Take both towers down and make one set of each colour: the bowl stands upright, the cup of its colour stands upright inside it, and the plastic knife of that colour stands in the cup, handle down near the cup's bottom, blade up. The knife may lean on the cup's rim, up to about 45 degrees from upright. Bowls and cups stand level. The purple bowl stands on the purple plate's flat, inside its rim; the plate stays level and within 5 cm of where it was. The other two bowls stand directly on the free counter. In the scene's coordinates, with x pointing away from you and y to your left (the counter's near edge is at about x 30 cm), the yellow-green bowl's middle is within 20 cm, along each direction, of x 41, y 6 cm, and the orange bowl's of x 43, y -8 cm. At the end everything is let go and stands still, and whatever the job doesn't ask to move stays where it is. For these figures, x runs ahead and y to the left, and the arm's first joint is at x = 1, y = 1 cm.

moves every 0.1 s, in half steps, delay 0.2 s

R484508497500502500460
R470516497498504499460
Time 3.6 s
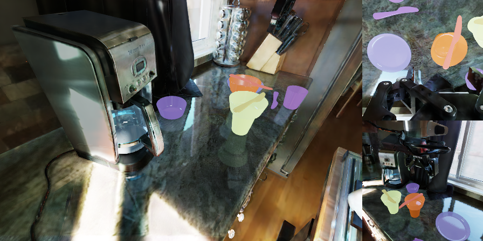C538 R578533415487599504438495421083e642459306

R435534493496510501460
R404550491493516502460
R373566490491524503470
R359578490488530505479
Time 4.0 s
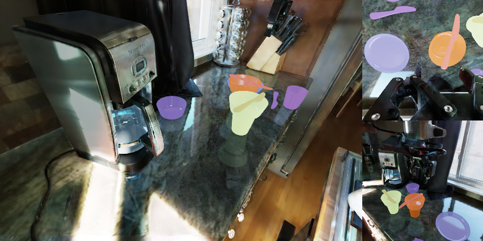C538 R574535414487599503437494422057e640459308

R352582492488534505488
R353580494486536504500
R354578499486538506500
R353576501486540506500
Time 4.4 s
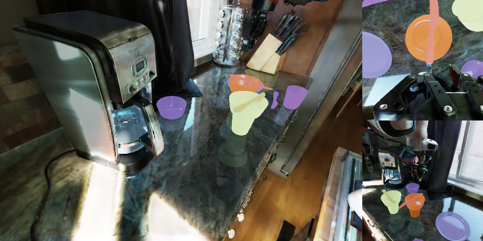C538 R552549410486599498426488433031e630459315

R355580501487540509500
R355582501487540509500
R356588499487538509500
R358592500487536509500
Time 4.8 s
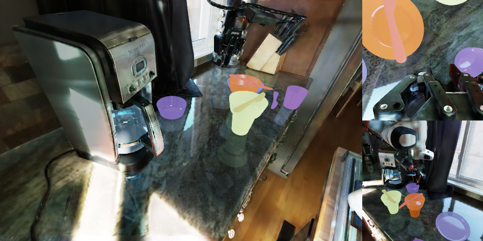C538 R532562408482598494416482449031e618462323

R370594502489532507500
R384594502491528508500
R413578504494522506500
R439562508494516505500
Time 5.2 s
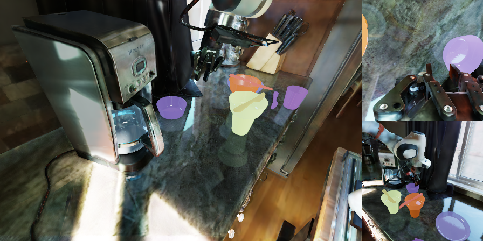C538 R516574406478597492411477462031e607467329

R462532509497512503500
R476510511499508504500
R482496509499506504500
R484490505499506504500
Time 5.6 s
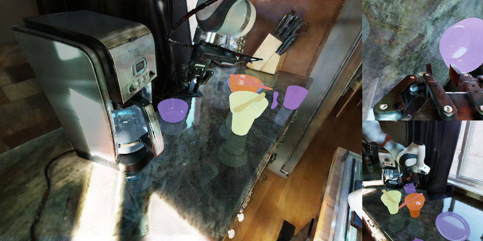C538 R508585406477597491409475468031e600472334

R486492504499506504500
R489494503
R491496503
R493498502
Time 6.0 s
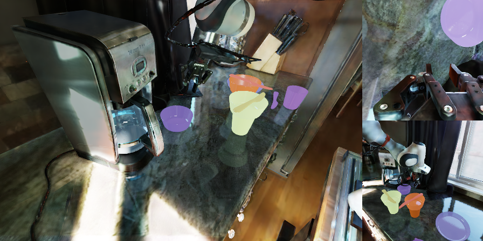C538 R507584406476597491408474469031e600472334

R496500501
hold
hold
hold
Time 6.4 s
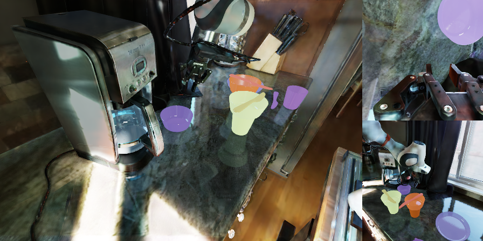C538 R506584406475596491408473471031e599472334

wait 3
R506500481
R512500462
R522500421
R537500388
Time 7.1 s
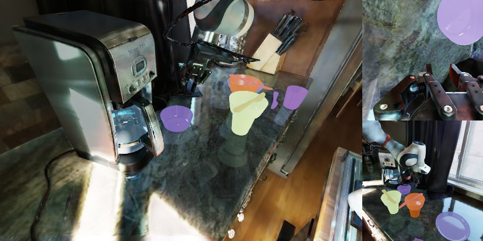C538 R506584406475596491408473471031e599472334

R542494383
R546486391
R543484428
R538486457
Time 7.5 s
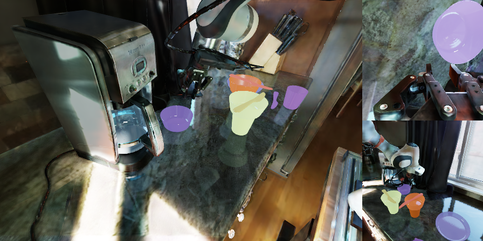C538 R507586393475596491408473471031e602469329

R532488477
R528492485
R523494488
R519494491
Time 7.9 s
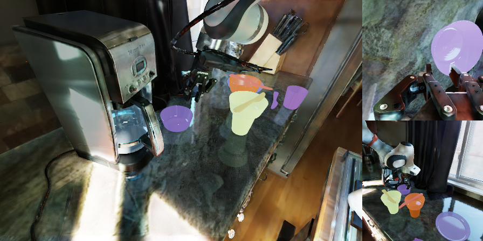C538 R509585388475596491408473471031e606466326

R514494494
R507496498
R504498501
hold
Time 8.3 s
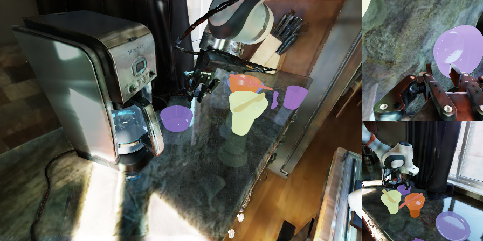C538 R511584387474596491408473471031e608465325

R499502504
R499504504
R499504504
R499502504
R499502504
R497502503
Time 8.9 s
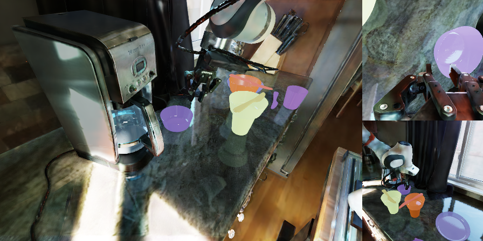C538 R512584387474596491408473471031e608465324

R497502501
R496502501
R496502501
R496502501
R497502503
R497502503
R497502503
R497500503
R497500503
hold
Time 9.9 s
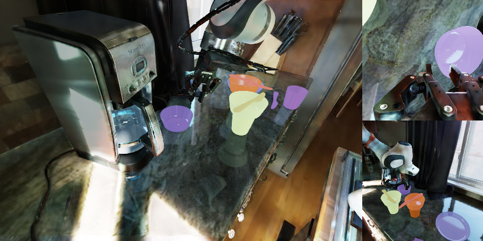C538 R512584387475596492408473471031e608465325

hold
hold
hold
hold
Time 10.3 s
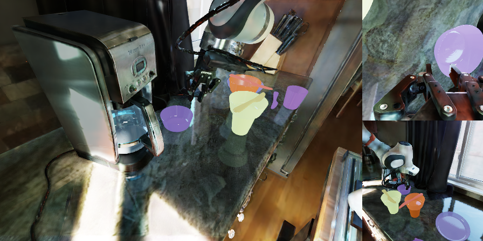C538 R511584387475596492408473471031e607465325

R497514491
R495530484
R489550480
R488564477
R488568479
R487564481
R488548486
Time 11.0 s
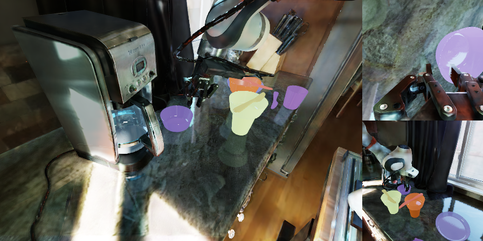C538 R510592386476597492408475470031e604467326

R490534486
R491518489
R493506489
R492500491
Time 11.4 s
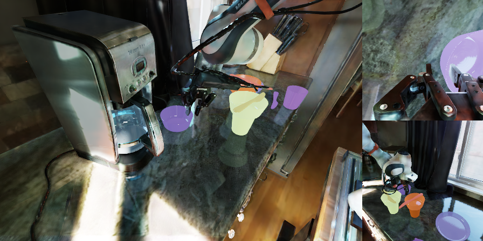C538 R509599385477597493407476471031e600469328

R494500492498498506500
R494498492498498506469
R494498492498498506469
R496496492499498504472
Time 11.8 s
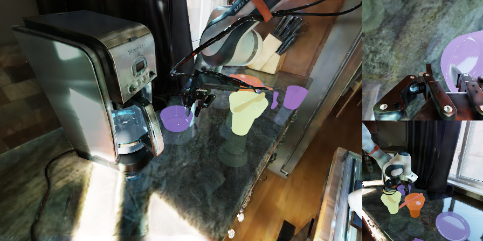C538 R509599385477597493407476471029e600470328

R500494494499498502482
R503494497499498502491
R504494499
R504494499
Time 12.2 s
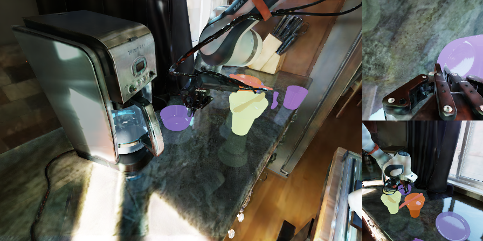C538 R508598384475597492408474471003e600470328

R504496499
R506496500
R506496500
R506496500
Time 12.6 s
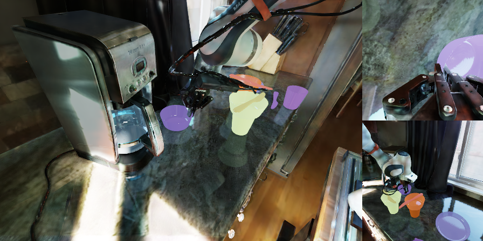C538 R507598384475596492408474471003e600470328

R506496500
R505496497
R503496497
R504496495
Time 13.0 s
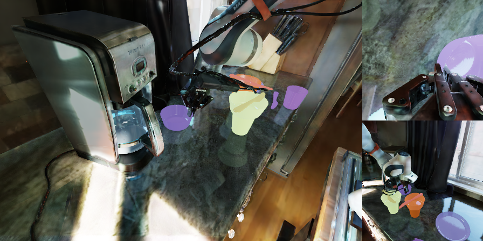C538 R508598384475596492408473470003e600470328

R503496497
R503496497
hold
hold
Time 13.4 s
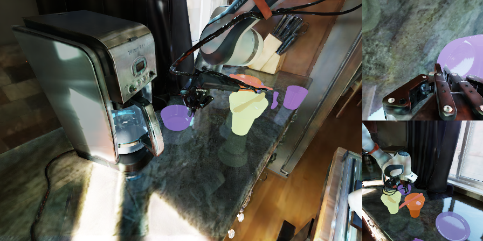C538 R508598384475596492408473470003e600469328

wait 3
R499484502
R499466502
R511422512
R523386520
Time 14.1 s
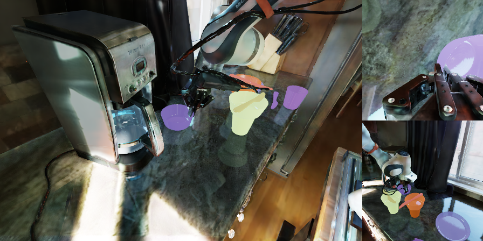C538 R508597384474596492409473470003e602468327

R553360544
R577346564
R599358585500502494497
R613374596500502494497
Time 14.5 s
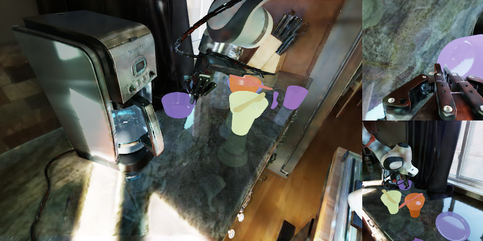C538 R510583387472596492409471469003e608465324

R622398605500500494497
R626418612500498492497
R629436617500498492497
R630448622500498492497
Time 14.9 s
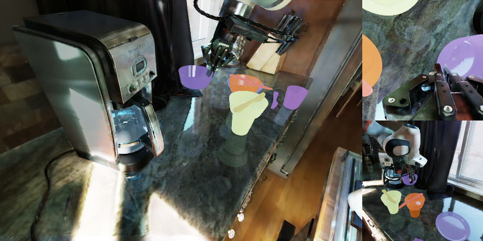C538 R526563401471595492409470471003e620461321

R632462627499498491497
R634470629499498491497
R634486634499496491497
R631500637499496491497
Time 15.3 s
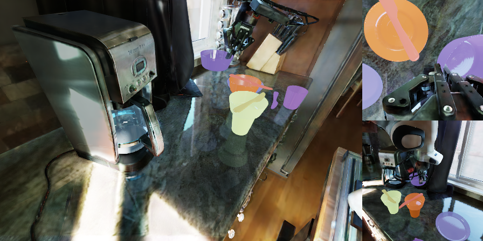C538 R546554417471595493409470471003e624461322

R628522640499496491497
R624536641498498493497
R618558639496498492497
R615574636495498494497
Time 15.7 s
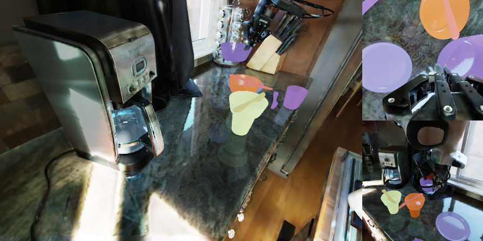C538 R568552435472596494409471470003e624462328

R603600626495498494497
R595620619495498494497
R574642600496496492497
R557658587498496493497
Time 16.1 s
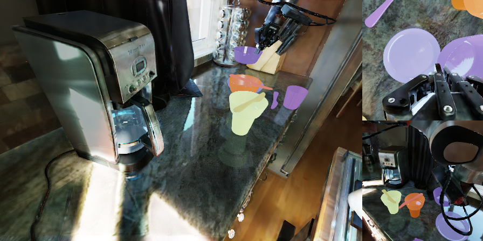C538 R588564454472596493409471471003e620469342

R534650567500498494497
R518636551500498494497
R505602537502498494497
R497576530
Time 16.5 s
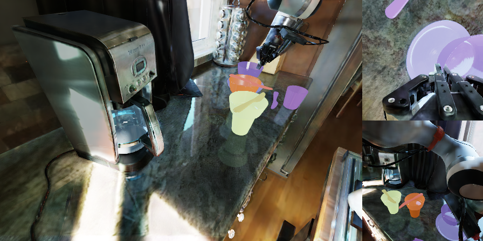C538 R596584461473596491409471471003e617476353

R496550528
R497536524
R499524523
R500518521
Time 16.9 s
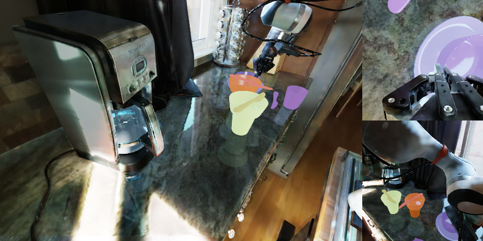C538 R596595462474596491408472471003e615481358

R500514521
R500512521
R500512521
R500512521
R498510518501498498523
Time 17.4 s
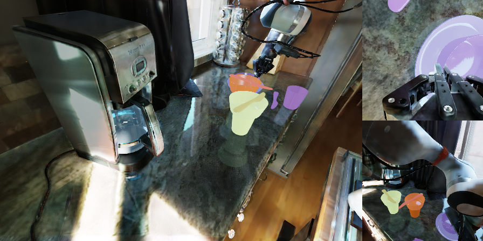C538 R596596462474596492408472471003e615482359

R500508513501498498523
R500504508499500497522
R501502503498500499512
hold
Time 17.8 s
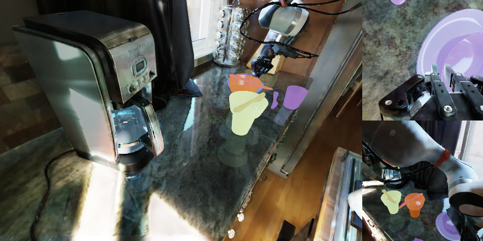C538 R596598465475596492408474470022e614484361

R502496494
R500496492
R499496491
R499496491
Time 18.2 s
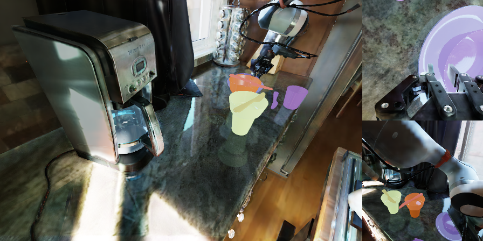C538 R596598466475597492408474470025e614484361

R500496494
R499496496
R501496496
R501496498
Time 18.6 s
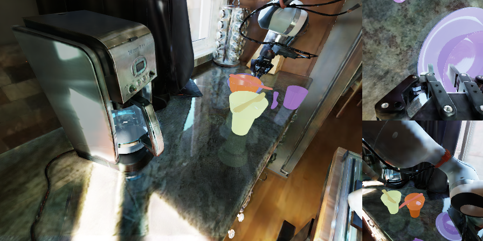C538 R596598465475596491408473470025e614484361

R501496498
R501496498
R501496498
hold
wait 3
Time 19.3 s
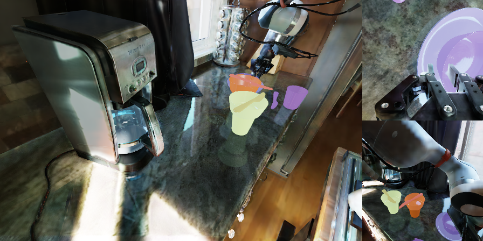C538 R596598465474596491409473470025e614484361

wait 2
R506482500
R512460502
R525428487501484496505
R536404471502468494505
R549404442504444493500
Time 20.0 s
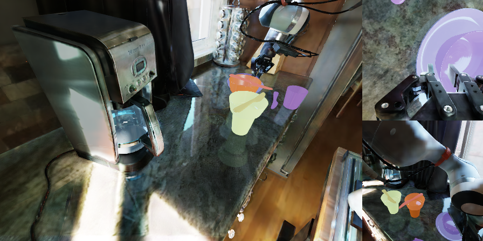C538 R597594465474596491409473470027e615482359

R558414415507428492500
R562440394509416492500
R563458379509410492500
R558472367510406495500
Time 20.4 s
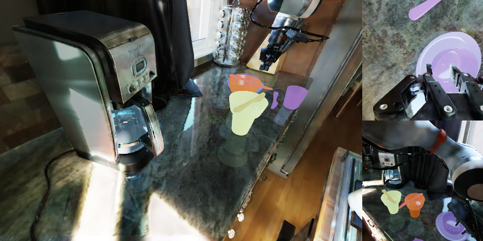C538 R605580457483598486420478444031e619475352

R553478363510406495500
R550482365511412497500
R548486371515418500500
R537490394514436502500
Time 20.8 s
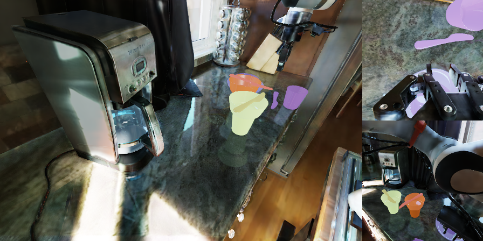C538 R615575439494598482451482415031e625466338

R529494415513452504500
R513498450511468505500
R503502476509480505500
R499506496508486502500
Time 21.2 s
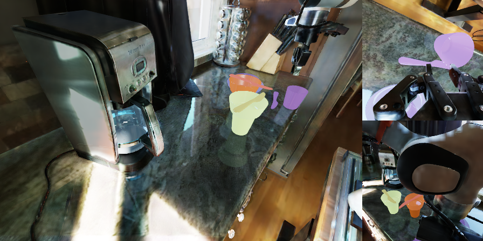C538 R620573425498599484472484405031e632461326

R498508506508490502500
R497508510508490500500
R496506511506492502500
R498504508506494502500
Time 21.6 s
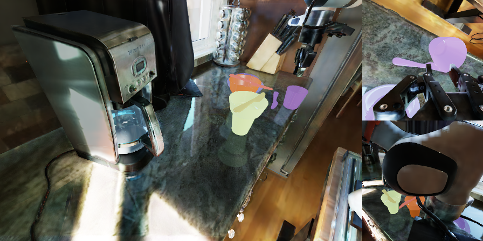C538 R620573423497599485477485404031e634460322

R500502506
R503500503
hold
hold
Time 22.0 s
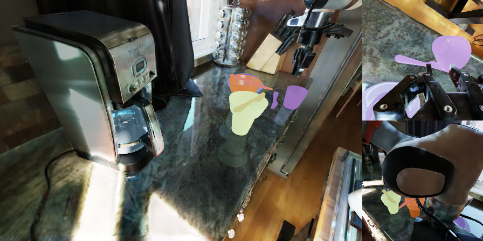C538 R620574424497599488480487403031e634460322

hold
hold
hold
hold
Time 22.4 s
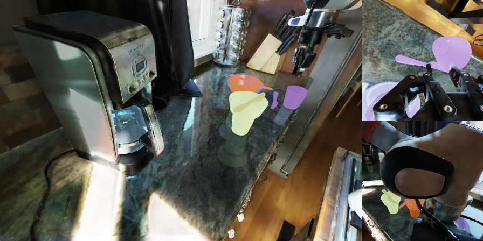C538 R620574424497599488480487403031e634460322

hold
R505516497
R513532493
R513552491
R513566491
R508568494
R505566497
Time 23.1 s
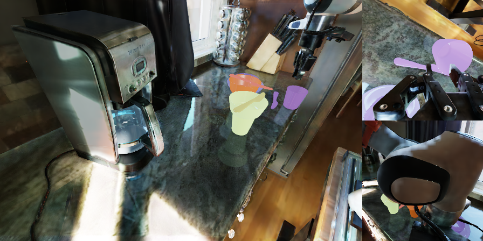C538 R621578422497599488479488403031e634460322

R499554502
R496544505
R496530507
R493520508
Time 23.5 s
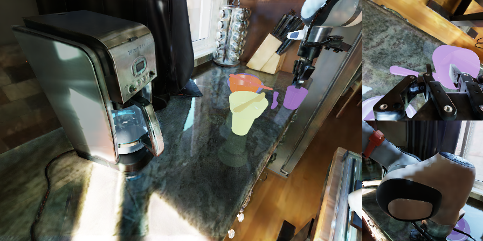C538 R623586420498599488480488403031e633461324

R493512508497502501469
R493508508497502503469
R493506508497502503473
R495502509497502501482
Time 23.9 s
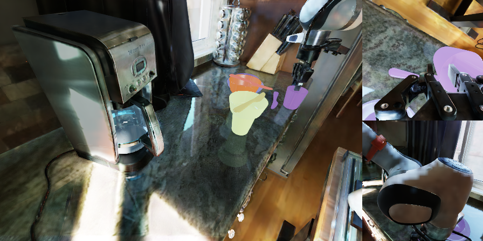C538 R623588420498599488480488403018e632461326

R499500510498500499491
R500498508
R500498506
hold
